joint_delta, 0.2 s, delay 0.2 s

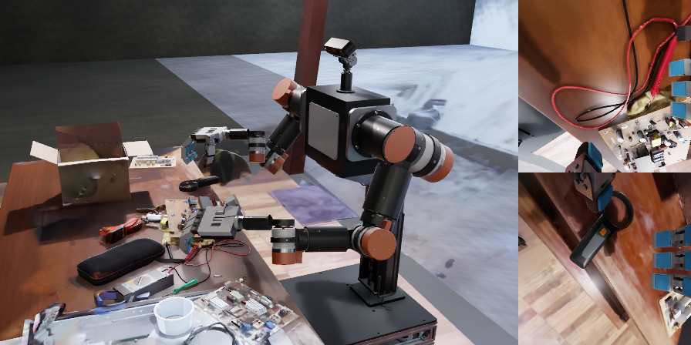R joints 128 -86 30 99 -54 -108 -116, 518 -432 108, 0 0 -100, -32 95 0, 82, tips -101 -51 144, -127 -151 145, -99 -168 142, -70 -181 139. L joints -118 -76 -74 70 -85 -36 -142, 613 174 64, -38 -34 -86, 92 -20 -33, 125, tips -103 41 146, -145 186 137, -117 205 135, -85 217 135. Torso joints 493. Base. Head 0 40. Camera 1058 1641 838, -34 -87 -34, -93 37 0

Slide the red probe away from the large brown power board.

R500500500500500500500502t500499500i501501500m500501500r500501500 L501498504505508504491499t500500500i500500500m500501500r500499500 B500500500
